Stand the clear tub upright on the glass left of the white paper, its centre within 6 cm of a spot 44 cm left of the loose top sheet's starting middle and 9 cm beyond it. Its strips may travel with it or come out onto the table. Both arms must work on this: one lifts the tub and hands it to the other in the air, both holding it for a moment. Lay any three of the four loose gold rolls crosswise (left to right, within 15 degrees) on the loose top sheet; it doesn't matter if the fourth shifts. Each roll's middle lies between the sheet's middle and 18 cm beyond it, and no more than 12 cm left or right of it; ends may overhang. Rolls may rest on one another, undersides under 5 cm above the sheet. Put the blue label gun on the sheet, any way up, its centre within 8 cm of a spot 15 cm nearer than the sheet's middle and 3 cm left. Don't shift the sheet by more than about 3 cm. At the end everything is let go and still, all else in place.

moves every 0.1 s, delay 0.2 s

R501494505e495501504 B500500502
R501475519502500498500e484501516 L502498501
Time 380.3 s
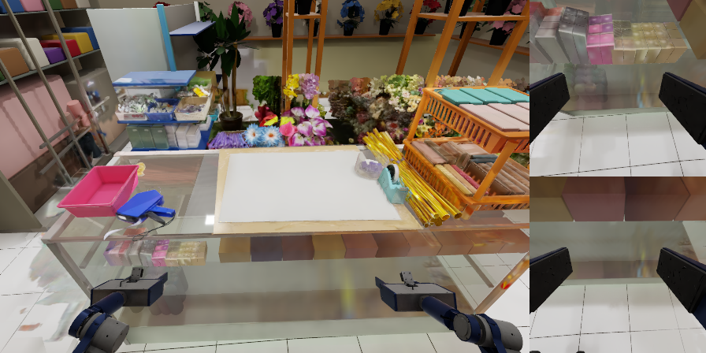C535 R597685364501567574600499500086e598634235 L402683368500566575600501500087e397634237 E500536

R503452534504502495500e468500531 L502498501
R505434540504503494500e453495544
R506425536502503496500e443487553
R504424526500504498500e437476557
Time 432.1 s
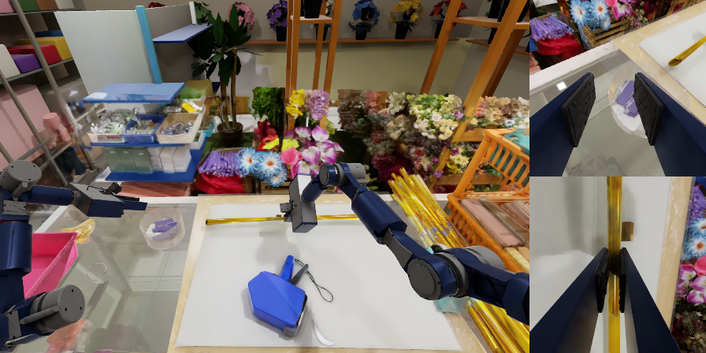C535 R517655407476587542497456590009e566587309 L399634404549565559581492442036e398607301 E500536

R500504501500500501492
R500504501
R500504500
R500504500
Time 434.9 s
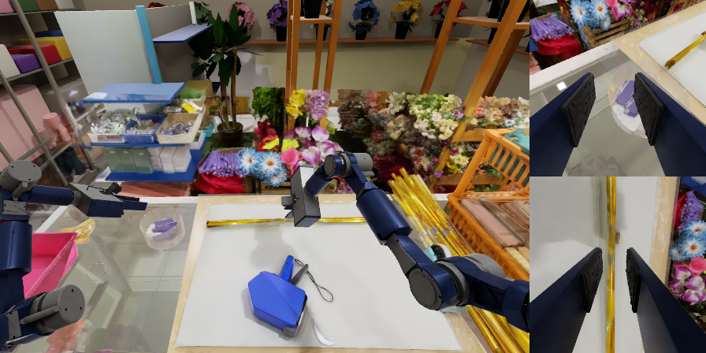C535 R517646405475587543497455589023e567591308 L399634404549565559581492442036e398607301 E500536

R507499502499503500500e501500500
R530496507498511501500e505502501
R560494512496522501500e510505502
R589493513494533501500e515505503
R612492508493541502500e519506504
R628492496493547503500e521508503
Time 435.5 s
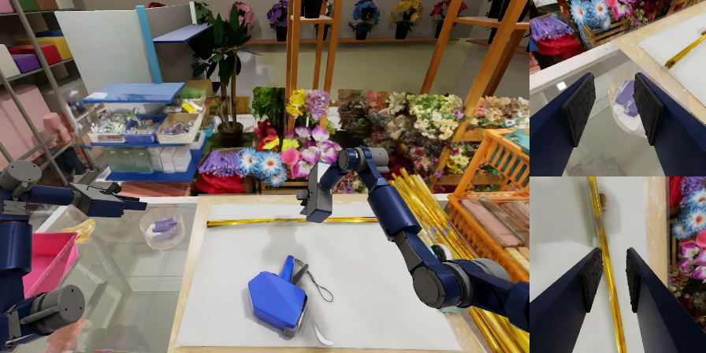C535 R535644408484589543520460589023e570592308 L399634404549565559581492442036e398607301 E500536

R636493480493551503500e522509502
R633495464493552502500e523508502
R619495453494550502500e522506501
R597496449495545502500e519505501
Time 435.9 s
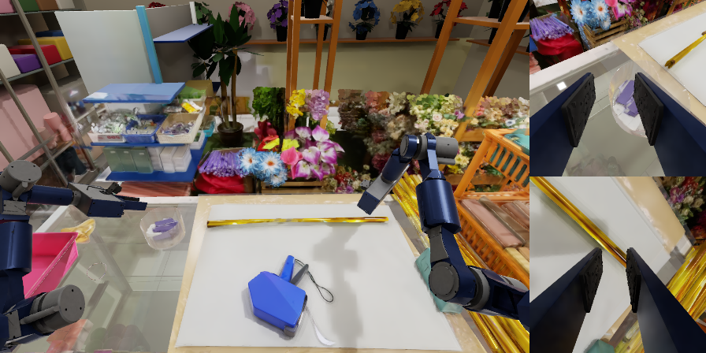C535 R590641403509593536577471557023e579595309 L399634404549565559581492442036e398607301 E500536

R571497456496535502500e515503501
R540499472498520501500e509502500
R514499489499507500500e503501500
R502500497
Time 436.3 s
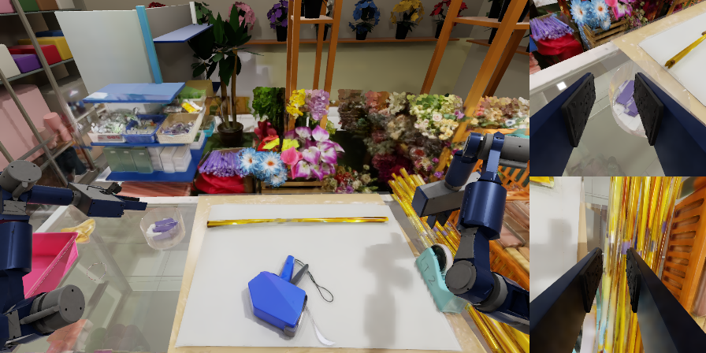C535 R626639384523595519597476505023e586597310 L399634404549565559581492442036e398607301 E500536

hold
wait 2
R502505502
R503509502
R504510502
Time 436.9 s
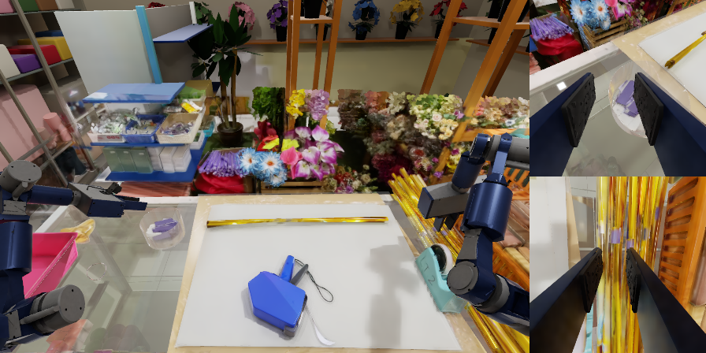C535 R628640382523596518597476502023e586597310 L399634404549565559581492442036e398607301 E500536

R503509502
R503508501
R503508501
R502506501
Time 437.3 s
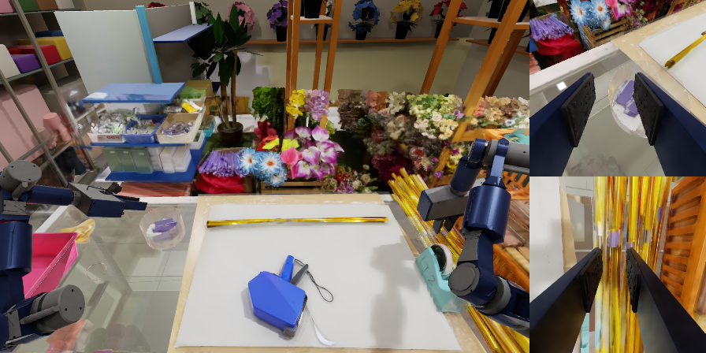C535 R630644383523596518597476502023e587598309 L399634404549565559581492442036e398607301 E500536

R501505501
R502505501
R502505500
R501505500
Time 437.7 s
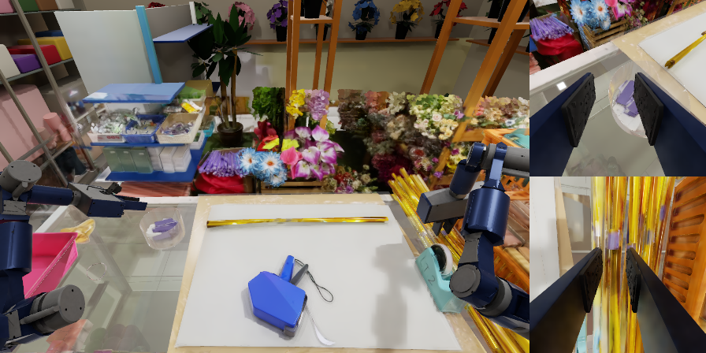C535 R630646384523596518597476503023e588599309 L399634404549565559581492442036e398607301 E500536

R501504501
R501504501
R501504500
R501504500
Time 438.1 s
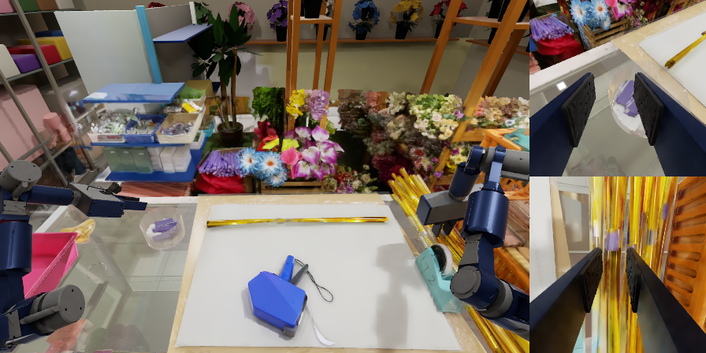C535 R631648384523596518597476503023e588599309 L399634404549565559581492442036e398607301 E500536

R501504500
R501504500
R501504500
R501503501
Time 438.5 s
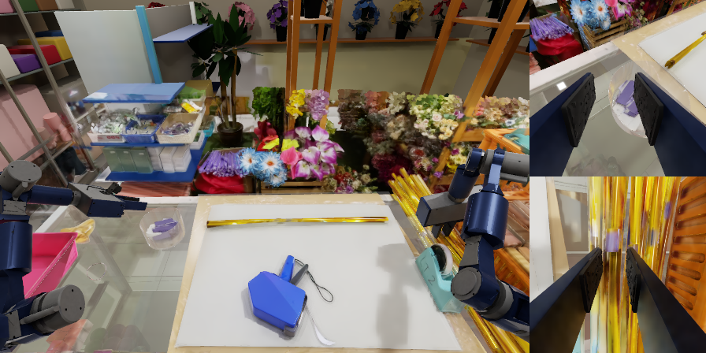C535 R631650384523596518597476503023e588600308 L399634404549565559581492442036e398607301 E500536

R501504501
R502504500
R501503500
hold
